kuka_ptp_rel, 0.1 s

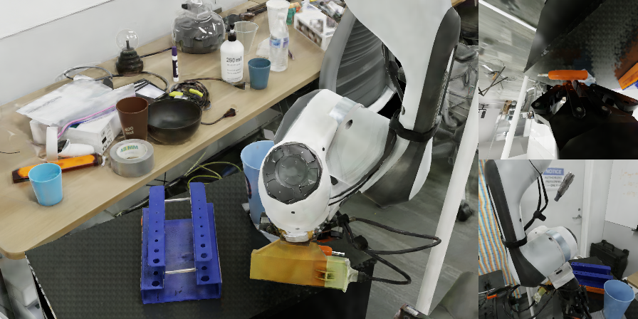R joints -13 23 3 -144 -111 149 155, 436 -126 33, 28 -51 -81, 86 51 -2, 11. Camera 1 507 727, 55 -60 -58, -74 -67 0

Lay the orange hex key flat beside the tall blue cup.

PTP_REL {A1 -0.01, A2 0.34, A3 0.05, A4 0.16, A5 -0.24, A6 -0.11, A7 0.30}
GRIP(0.0)
